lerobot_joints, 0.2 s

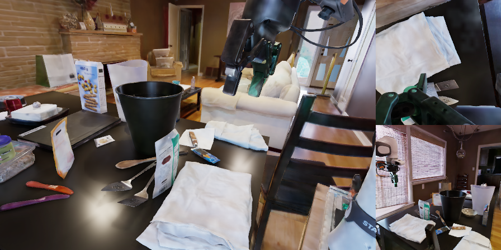R joints 9 -52 11 -151 19 107 20, 283 165 385, 7 20 -98, 12 97 21, 89. Camera 157 500 479, 53 -74 -41, -80 -60 4
{"j1.pos": 8.9, "j2.pos": -52.1, "j3.pos": 11.0, "j4.pos": -151.0, "j5.pos": 19.0, "j6.pos": 106.7, "j7.pos": 19.9, "grip.pos": 100}

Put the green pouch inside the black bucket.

{"j1.pos": 7.5, "j2.pos": -49.4, "j3.pos": 11.4, "j4.pos": -150.2, "j5.pos": 18.9, "j6.pos": 107.7, "j7.pos": 21.9, "grip.pos": 63}
